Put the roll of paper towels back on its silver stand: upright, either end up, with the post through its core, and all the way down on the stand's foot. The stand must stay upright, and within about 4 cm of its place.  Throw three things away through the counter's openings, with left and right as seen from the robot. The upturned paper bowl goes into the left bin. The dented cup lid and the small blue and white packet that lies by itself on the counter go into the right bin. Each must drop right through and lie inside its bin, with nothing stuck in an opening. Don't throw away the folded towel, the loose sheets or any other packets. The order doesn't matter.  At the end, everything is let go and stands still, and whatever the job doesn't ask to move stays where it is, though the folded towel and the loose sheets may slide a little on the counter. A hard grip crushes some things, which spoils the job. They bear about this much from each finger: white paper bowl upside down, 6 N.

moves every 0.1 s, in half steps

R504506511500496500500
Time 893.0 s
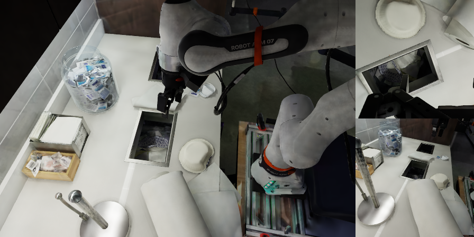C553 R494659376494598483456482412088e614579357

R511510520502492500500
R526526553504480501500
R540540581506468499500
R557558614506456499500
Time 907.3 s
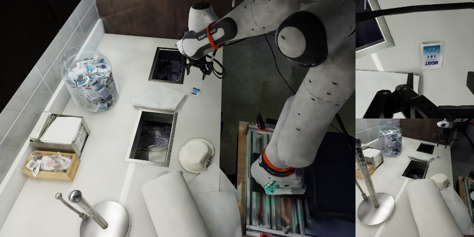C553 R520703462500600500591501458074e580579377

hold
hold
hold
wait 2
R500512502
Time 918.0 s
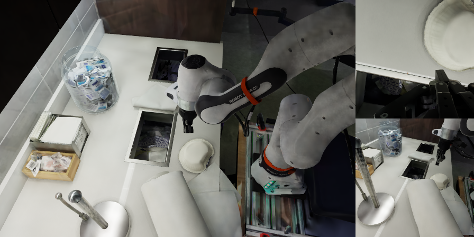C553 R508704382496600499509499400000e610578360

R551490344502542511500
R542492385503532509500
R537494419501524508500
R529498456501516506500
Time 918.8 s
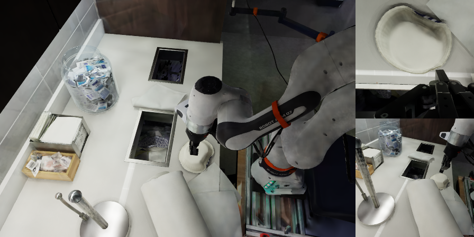C553 R513702363492600501492500400000e623582356

R515504496
R515502496
R511500496
R507498497
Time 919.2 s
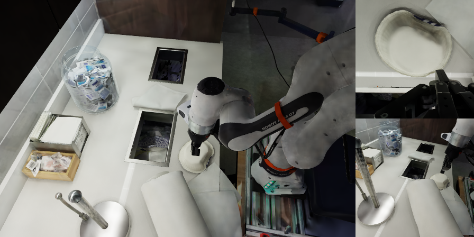C553 R514703363491600501491500400000e625583356

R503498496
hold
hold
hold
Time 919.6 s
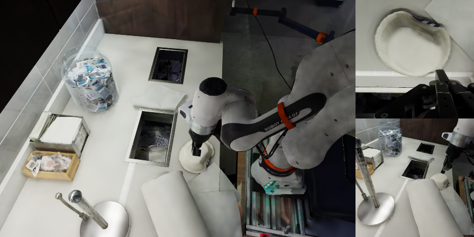C553 R515702363491600501491500400000e626583356

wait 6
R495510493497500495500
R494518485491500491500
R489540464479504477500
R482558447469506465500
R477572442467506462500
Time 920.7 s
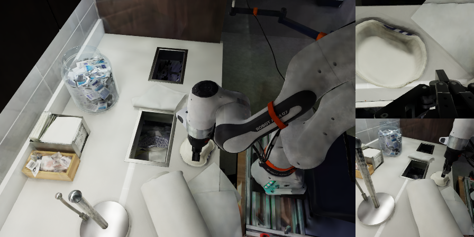C553 R516707356500600492487492401000e617580358

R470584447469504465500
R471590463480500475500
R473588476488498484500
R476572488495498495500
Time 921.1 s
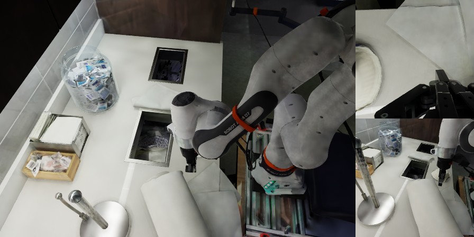C553 R515718349513598482483484403000e596576360

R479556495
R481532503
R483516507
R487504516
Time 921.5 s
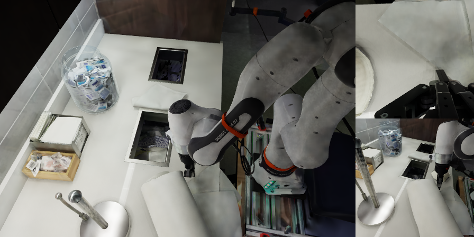C553 R514724348514597482483484403000e588576360

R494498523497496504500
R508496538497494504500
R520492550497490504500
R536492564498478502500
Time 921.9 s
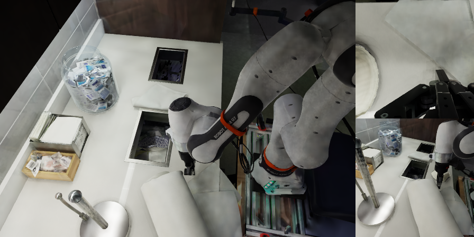C553 R515724350515597481485483403000e589576361

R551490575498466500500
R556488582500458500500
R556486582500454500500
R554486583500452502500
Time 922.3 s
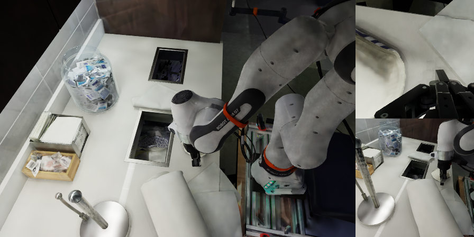C553 R521723359520597483502482402000e592576362

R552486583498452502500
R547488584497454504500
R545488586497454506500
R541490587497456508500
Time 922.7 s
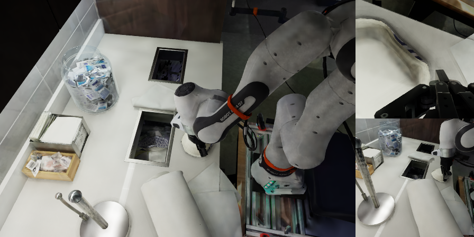C553 R527722370523596487523481405000e595576363

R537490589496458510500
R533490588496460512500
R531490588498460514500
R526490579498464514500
